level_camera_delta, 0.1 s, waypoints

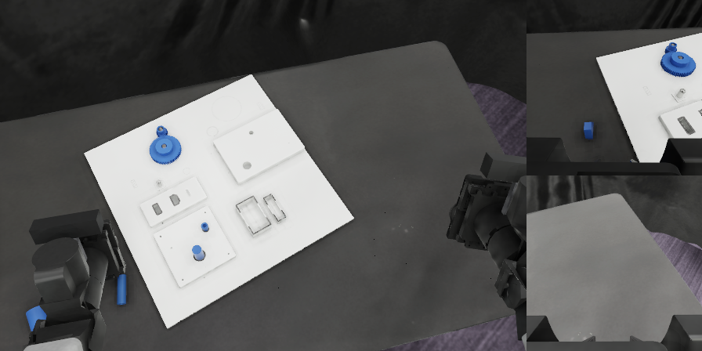R 322 649 230, 12 64 76, 99 -1 -15, 37. L -275 756 213, -15 54 83, 98 0 18, 32. Camera 780, 1 91 42, 100 -1 0

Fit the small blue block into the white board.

R500500499500501500499 L499507494497500499501
